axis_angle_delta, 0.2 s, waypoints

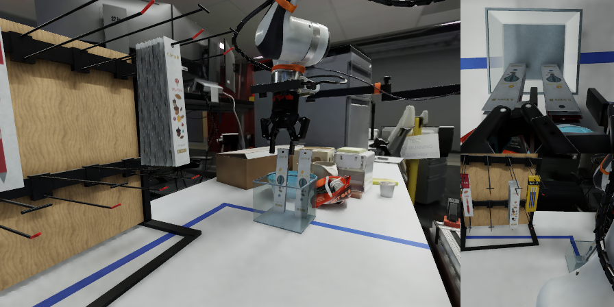R 427 -233 181, 0 17 -98, 100 -6 -1, 53. Camera 191 398 267, 54 -83 -13, -84 -54 -2

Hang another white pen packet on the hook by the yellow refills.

position: -0.1 0.1 0.3; rotation: 0.10 -0.99 -0.05 0.3; gripper: 5.3
